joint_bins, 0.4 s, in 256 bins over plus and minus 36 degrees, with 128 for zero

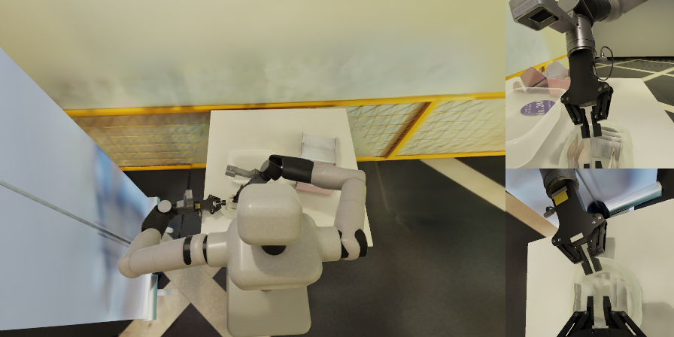R joints 64 23 -91 -93 74 46 16, 296 137 87, -19 63 -75, 92 -16 -37, 11. L joints 1 59 37 -76 -50 -38 -68, 289 193 66, 15 -97 -17, -99 -15 -1, 7. Camera -163 47 1290, 46 0 -89, -4 -100 -2

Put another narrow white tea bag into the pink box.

128 117 126 160 133 126 160 39 128 128 128 128 128 128 128 26
